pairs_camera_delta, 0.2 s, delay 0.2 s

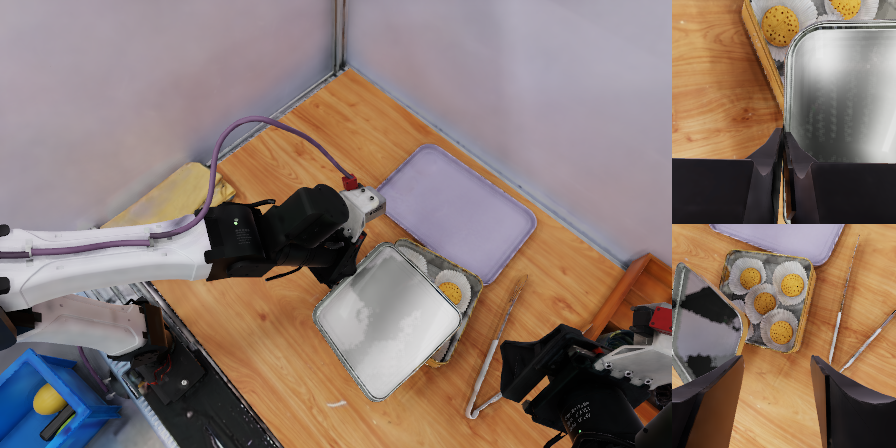R 228 150 451, 10 -47 88, 92 37 10, 51. L 28 71 652, 67 10 73, 55 59 -59, 2. Camera 764, 0 -43 -90

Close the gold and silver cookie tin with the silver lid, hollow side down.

R: position x=-48 y=+6 z=+4 rotation rx=+4.7 ry=-13.8 rz=-5.6 grip=-1 | L: position x=+94 y=-55 z=-26 rotation rx=+2.2 ry=+31.9 rz=-7.8 grip=-2
